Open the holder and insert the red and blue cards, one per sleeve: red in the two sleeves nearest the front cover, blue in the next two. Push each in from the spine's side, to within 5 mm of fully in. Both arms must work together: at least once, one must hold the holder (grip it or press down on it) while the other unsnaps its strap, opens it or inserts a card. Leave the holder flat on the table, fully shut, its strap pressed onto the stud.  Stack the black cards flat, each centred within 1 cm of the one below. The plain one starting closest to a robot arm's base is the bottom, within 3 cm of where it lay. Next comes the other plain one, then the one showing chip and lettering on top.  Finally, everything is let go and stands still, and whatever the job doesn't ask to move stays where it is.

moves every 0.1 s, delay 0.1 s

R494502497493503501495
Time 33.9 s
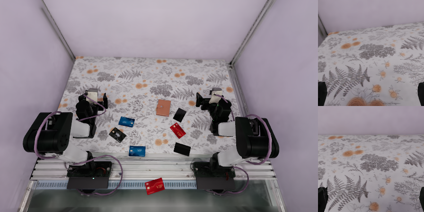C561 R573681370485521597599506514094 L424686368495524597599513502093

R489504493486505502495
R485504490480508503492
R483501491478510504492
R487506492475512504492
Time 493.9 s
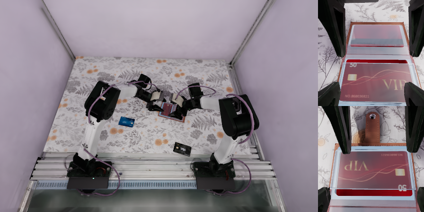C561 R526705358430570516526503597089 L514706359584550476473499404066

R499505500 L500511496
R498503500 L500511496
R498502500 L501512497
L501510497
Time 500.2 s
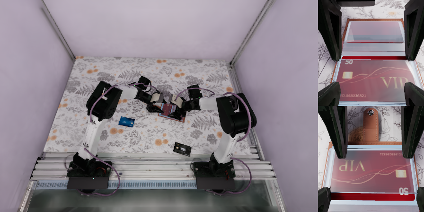C561 R525708359429569518526502597088 L514709358585547475472500404066

R502504497 L498504499
R502504497 L498504499
R502504497 L499504499
R501504497 L498504499
R501504497 L499504499
R502504497 L498504499
R502504497 L499504499
R502504497 L498504499
R502504497 L498504499
R501504497 L498504499
R502504497 L499504499
R502504497499500499514 L499504499
R502504497 L498504499
R502504497 L498504499
R502504496498500498496 L498504499
R502503496498500498495 L498504499
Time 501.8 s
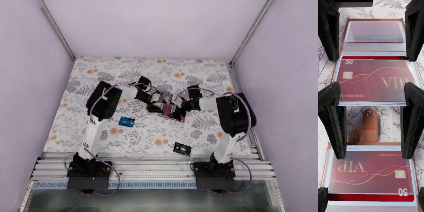C561 R525708359429568518526502597092 L514709358585547475472500404066

R502503497 L498504499
R502503498 L498504499
R502503498 L499504499
R502503498 L499504499
R502501497 L499504499
R502500498 L498504499
R502499499 L498504499
R502499498 L498504499
R502498498 L498504499
R502497498 L498504499
R502497498 L498504499
R502497498 L499504499
R502498498 L498504499
R502498498 L499504499
R502498498 L498504499
R502498498 L498504499
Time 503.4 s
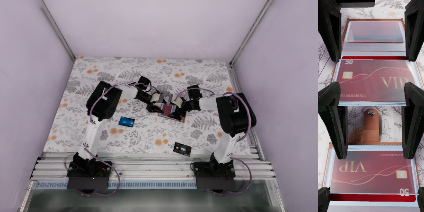C561 R525708359429568517526502597089 L514709358585547475472500404066

R502498498 L498504499
R502498498 L498504499
R502498499 L499504499
R501498499 L498504499
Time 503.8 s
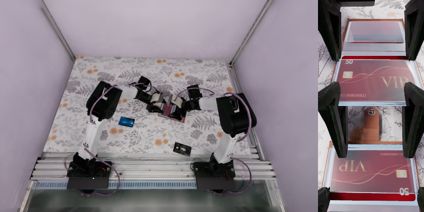C561 R525708359430569517525502597089 L514709358585547475472500404066

L498504499
L498504500
L498504499
L499504499
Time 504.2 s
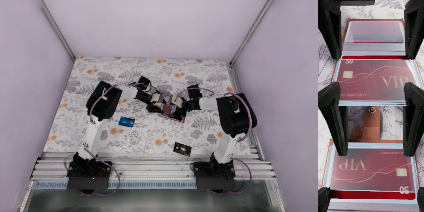C561 R525708359431570517525501597089 L514709358585547475472500404066

L498504499
L498504500
R499499500 L498504500
R499499500 L499504499
L499504499
R498499500 L498504500
R498499500 L498504500
R498499500500500501495 L498504500
R499499500500501501495 L499504499
R499499500500501501495 L499504499
R499499501500501501508 L499504500
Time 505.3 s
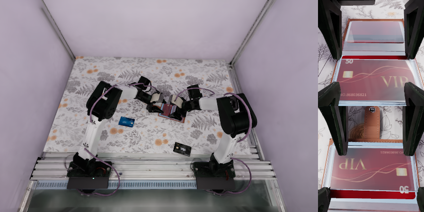C561 R526708358431570517525501597088 L514709358585547475472500404066

L498504500
R499499500 L498504500
R500500500 L498504500
L498504500
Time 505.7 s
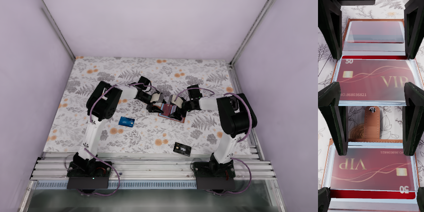C561 R526708358431570517526502597088 L514709358585547475472500404066

R501501500 L499504500
L499504500
R501501500 L499504500
R501501499 L498504500
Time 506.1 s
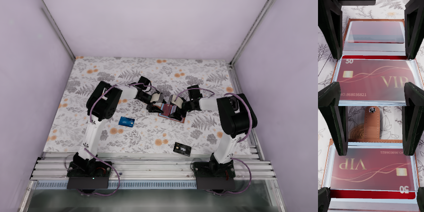C561 R526708358431570518526502597088 L514709358585547475472499404066

R502501499 L498504500
R502501499 L498504500
R503501499 L499504500
R503501499 L499504500
R503501499 L499504500
R503501499 L498504500
R503501499 L498504500
R503501499 L499504500
R502501499 L499504500
R502501499 L499504500
R502501499 L498504500
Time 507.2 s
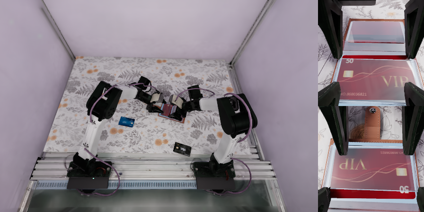C561 R526708358430569518526502597088 L514709358585547475472499404066

R502501499 L498504500
R501501499 L498504500
R501501500 L499504500
L499504500
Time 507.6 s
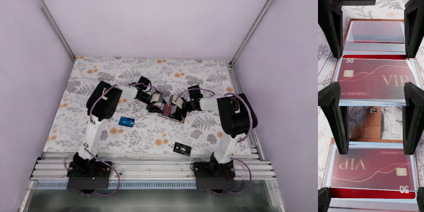C561 R526708358430569517525502597088 L514709358585547475472499404066

L499504500
L498504501
L498504501
L498504501
L499504500
L499504500
L499504500
L498504501
L498504501
L499504501
R501500500 L499504500
R501498500 L499504500
R501497499 L499504500
R501495499 L499504500
R500496500 L499504500
R500496500 L499504501
R499496500 L498504501
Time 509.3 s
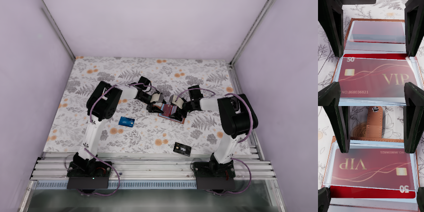C561 R526708357430570517525502597088 L514709358585547474472499404066

R499497499501500501514 L498504501
R498497500 L499504501
R498497500501500501496 L499504501
R494494504503499502495 L499504501
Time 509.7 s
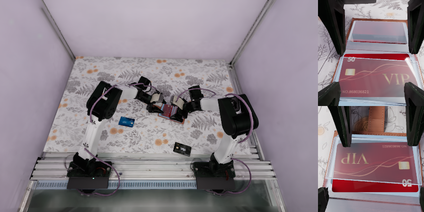C561 R528709356432571516527505596092 L514709358585547474472499404066

R493493504504498503500 L499504501
R492493504504497503500 L499504501
R492493504504498503500 L499504501
R493493504504498503500 L499504502
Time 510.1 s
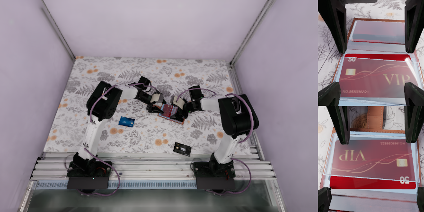C561 R528709356432572516528505596087 L514709358585547474471499404066

R494494504504498503500 L499504501
R494494503503498503500 L499504501
R494494503503498503500 L499504501
R495494503503498503500 L499504502
R495495503503498503500 L498504502
R495495503503498503500 L499503502
R495495503503499502500 L499504501
R497496502 L499504501
R498498502 L499504501
L499504501
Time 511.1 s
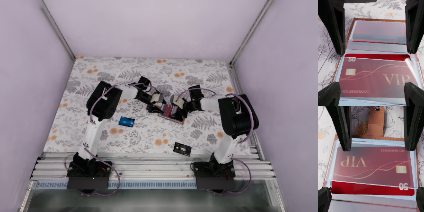C561 R527707357430569516526504597087 L514709358585547474471499404066

R502502502 L499504501
R504503502 L499504502
R504503502 L499504501
R504503502 L499504501
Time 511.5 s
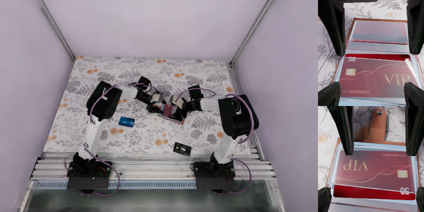C561 R526707356429569516525503597087 L514709358585547474471499404066

R504502503 L499504501
R503502503 L499504502
R503502502 L499504501
R503502502 L499503502
R502501501 L499504502
L499504502
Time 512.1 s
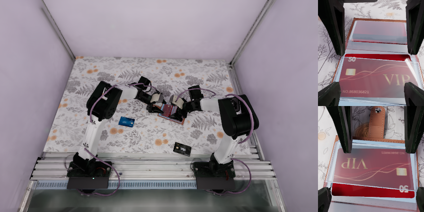C561 R526707357430570517526503597087 L514709358585547474471499404066

L499504501
L499504501
L499503501
R499500499 L499504502
R498499499500501501500 L499504502
R498499498500502500500 L499504501
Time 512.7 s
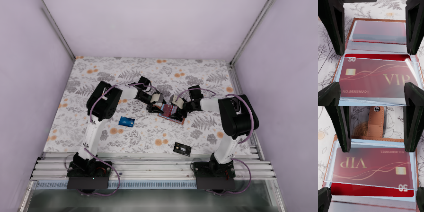C561 R527708357431570517526503596087 L514709358585547474471499404066

R499499499 L499504501
L499504501
R498499500 L499504502
R497499500 L499504501
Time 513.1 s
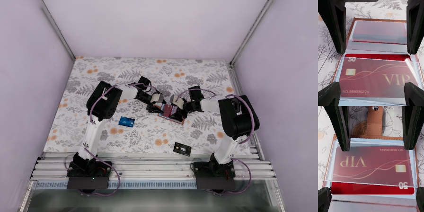C561 R527708357431570518529503596087 L514709358585547474471499404066

R497499499 L499504502
R498499499 L499504501
L499503501
L499504501
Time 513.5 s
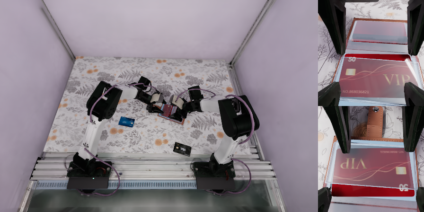C561 R526707357431570518528503596087 L514709358585547474471499404066

L499504502
L498504502
L499504502
L499504501
L499503501
L499503501
L499504501
L499504501
L499504501
L499504501
L499504501
R499501499 L499504502
L499504502
R499501498 L499504501
R498500499 L499504501
R498500499 L499504502
R498499500 L499504502
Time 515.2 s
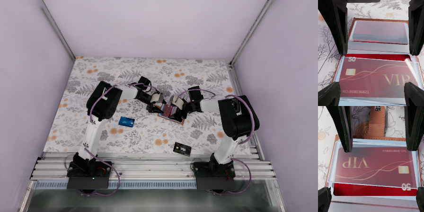C561 R526708356431570518528503596087 L514709358585547474471499404066

L499504502
L499504501
L499504501
L499504501
L499504502
L499504502
L499504501
L499504501
L499504501
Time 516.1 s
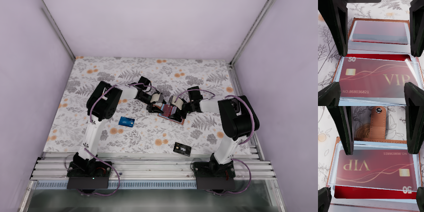C561 R526708356431570518528502596087 L514709358585547474471499404066

L499504502
L499504502
L499504502
L499503501
L499504501
L499504501
R501501500 L499504502
R501502500 L499504502
R501503500 L499504502
R501504500 L499504501
R501505501 L499504501
R501505501 L499503501
R501505501 L499504501
R501505500 L499504501
R501506499 L499504501
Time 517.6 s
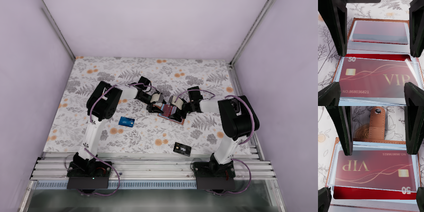C561 R526707356431570519528502596087 L514709358585547474471499404066

R501506499 L499504502
R501506499 L499504502
R501505499 L498504502
R500505499 L499504501
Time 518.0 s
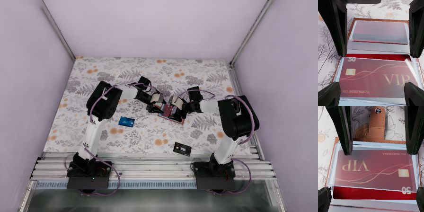C561 R526708356431570519528501596087 L514709358585547474471499404066

R500504498 L499504501
R500504498 L499504501
R501504497 L499503501
R501503497 L499504501
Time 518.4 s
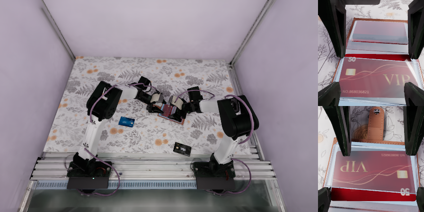C561 R525708357431569520528501596087 L514709358585547474471499404066

R501503497 L499504501
R501503497 L499504501
R501503497 L499504502
R501503497 L499504501
R501503497 L499503502
R501503497 L499504501
R501503497498500500495 L499504501
R501503497498500500495 L499504501
R501502498498500500492 L499503502
R501503498498501499494 L499503502
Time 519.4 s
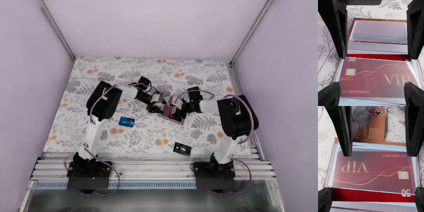C561 R525708357430569519527501596083 L514709358585547474471499404066

R501502499498501499495 L499503502
R502503500 L499504501
R502502500 L499503501
R502502501 L499504501
R501502501 L499503501
R502502502 L499503502
R501502501 L499504501
R502502502 L499503501
R501502501 L499503501
R502502502 L499504501
R501502501 L499503502
R502502502 L499504501
R501502501 L499503502
R502501502 L499504501
R501501502 L499504501
R502502502 L499503501
R501502501 L498503502
R502501502500501499508 L499503502
R501502501499501499508 L499504501
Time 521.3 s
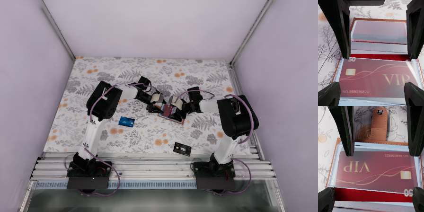C561 R525708356429569518526502596080 L514709358585547474471499404066

R502502502500501499506 L499503501
R502502503 L499503501
R503503504500502498500 L499504501
R503503503500502497500 L499504501
R503503504501502497500 L499504501
R503503504501502497500 L499503501
R503503504501502497500 L499503501
R503503504500502498500 L499503501
R504503503500502498500 L499504501
R504503503500502497500 L499504501
R504503503501502497500 L499503502
R504503502501502497500 L499504502
R504503503501502497500 L499503502
R504503502500502497500 L499503501
R504503502500502497500 L499503501
R504503502501502498500 L499504501
R504503503501502498500 L499504501
R504503503501502497500 L499504501
R503503502500502497500 L499503501
R503503502500502497500 L499503502
R504503502500502497500 L499503502
R504503503501502497500 L499503501
R504503503501502498500 L499504501
R503503503501502498500 L499503501
R504503502500502497500 L499503502
R503503502500502497500 L499504502
R504503502500502497500 L499504501
R504503503501502497500 L499503501
R504503503501502497500 L499503501
R503502503501502498500 L499504502
R503503502501502497500 L499503502
R504503502500502497500 L499503501
R505503501500502497500 L499503501
R505503501500502498500 L499504501
R505503500501502498500 L499504502
R505503500501502497500 L499504501
R506503499500502497500 L499503501
R506503499500502497500 L499503501
R506503499500502497500 L499503502
R506503499501502497500 L499504501
R506503499501502497500 L499503501
R506503500501502497500 L499503501
R506503499500502497500 L499503502
R506503499500502497500 L499503501
R506503499500502497500 L499504501
R506503499501502497500 L499504501
R506503500501502497500 L499503502
R506503500501502497500 L498503502
R506503499500502497500 L499504501
R506503499500502497500 L499504501
R506503499500502497500 L499503501
R506503499501502497500 L499503501
R507503499501502497500 L499503501
R507503499501502497500 L499503501
R508503498500502497500 L499504502
R509503498500502497500 L499504501
R509503497500502497500 L499503501
R510503498501502497500 L499503501
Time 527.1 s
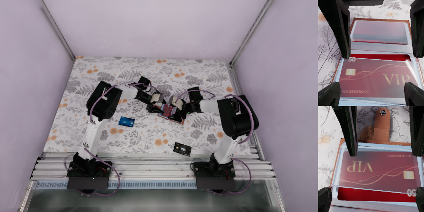C561 R525708355428568517526503597086 L514709358585547474471499404066

R510503498501502498500 L499504501
R509503498501502498500 L499504501
R509503498500502497500 L499503502
R509503498500502497500 L498503502
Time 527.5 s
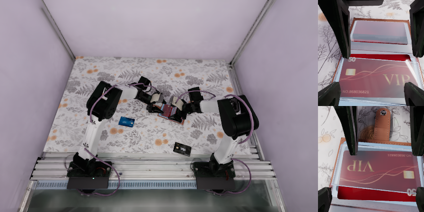C561 R525708355428567517525503597086 L514709358585547474471499404066

R509502498500503497500 L499504501
R508502498500502497500 L499504501
R507502498499502498500 L499503501
R504502499 L499503501
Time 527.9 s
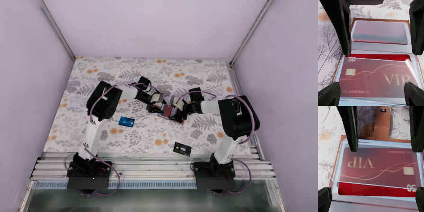C561 R527708355429568517526503596086 L514709358585547474471499404066

R500498501 L499504501
R498497502 L499504501
R498497502 L499504501
R498497502 L499504501
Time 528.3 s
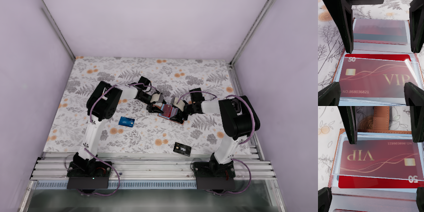C561 R528709354430569517528504596086 L514709358585547474471499404066

R498497502 L499503502
R498497502 L499504502
R498497502 L499504502
R498497502 L499504501
R499498502 L499503501
R499498503 L499504501
R499498503 L499504502
R499498503 L499504502
R499498503 L499503502
R499498503 L499504501
R499498502 L499504501
R499498502 L499504501
R499498503501501500500 L499504502
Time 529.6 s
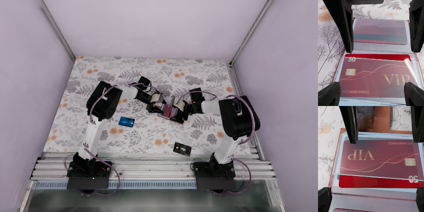C561 R528709354430569517527504596086 L514709358585547474471499404066

R499498504 L499503502
R499498505501502500500 L499504501
R499498506 L499504501
R499498506 L499503501
R499498505 L499504501
R499498505 L499504501
R499498505 L499504501
R499498505 L499504502
R499498505 L499504502
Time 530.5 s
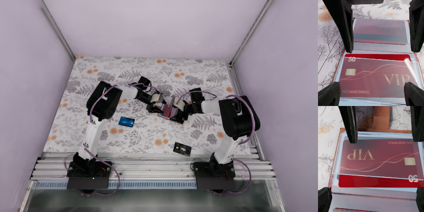C561 R528709354430570517528504596086 L514709358585547474471499404066

R499498505 L499504502
R499498505 L499504501
R499498505 L499504501
R499498504 L499504501
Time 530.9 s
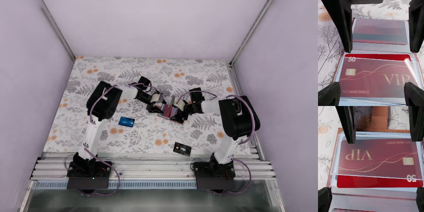C561 R528709355431570518529504596086 L514709358585547474471499404066

R498498503 L499504502
R498498503 L499504501
R499498503 L499504502
R499498503 L499504501
R499498503 L499503502
R499498503 L499504501
R499498502 L499504501
R499498502 L499503501
R499498502 L499503501
R499498502 L499504502
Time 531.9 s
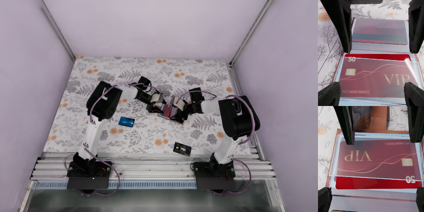C561 R528709355431570518529504596086 L514709358585547474471499404066

R500498502 L499503502
R500498501 L499503502
R500498501 L499504501
L499504501
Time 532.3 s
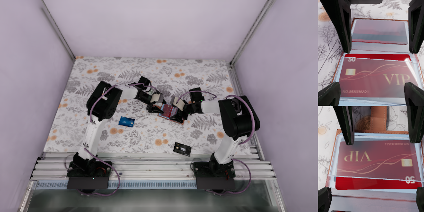C561 R528709355431570518529504596086 L514709358585547474471499404066

L499504501
L499503502
L499503501
L499503501
R499499501500500500507 L499504501
R500499501500500500507 L499503502
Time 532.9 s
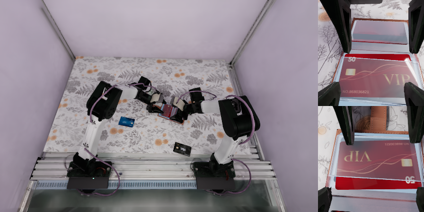C561 R528709355431570518529504596087 L514709358585547474471499404066

R500499501501500500505 L499503502
R500499503 L499503501
R500499502 L499504501
R500499502 L499504501
R500499503501500500495 L499504501
R500498503501500500495 L499503501
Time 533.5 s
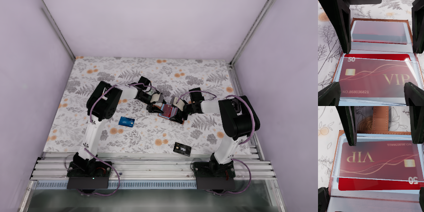C561 R527709355430570518528504596091 L514709358585547474471499404066

R499498503 L499504501
R499498503 L499504501
R499498502 L499504501
R499498502 L499503502
R499498502 L498504502
R499498502 L498504502
R499498502 L499504501
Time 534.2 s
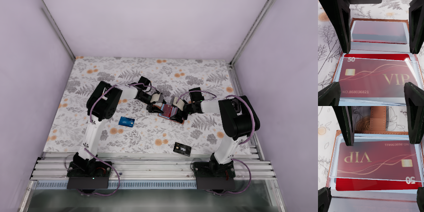C561 R528709355431570518529503596087 L514709358585547474471499404066

L499503501
L499503500
R501507489495499500500 L499504501
R502511482492499500500 L499504501
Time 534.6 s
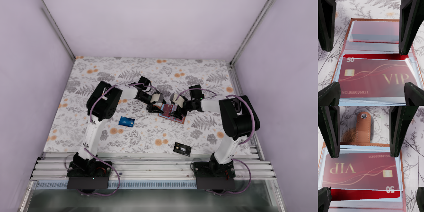C561 R527706360431568524529497595087 L514709358585547474471499404066

R502511482492499500500 L499504501
R502511483493499500500 L499504501
R501510484493499500500 L499504501
R500506489495499500500 L499504501
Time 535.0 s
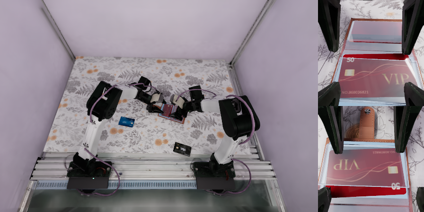C561 R527707358431569522530499596087 L514709358585547474471499404066

R499502494497499501500 L499503501
R498500497 L499504501
R498500498 L499504501
L499504501
